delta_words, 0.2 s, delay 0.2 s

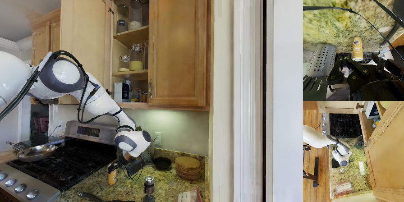R -223 418 761, -59 71 37, -54 -1 -84, 79. Camera 519, 0 -1 100, 100 -2 0

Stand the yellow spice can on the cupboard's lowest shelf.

R left 12 down 15 away 21 tipaway 1 cw 1 open 1
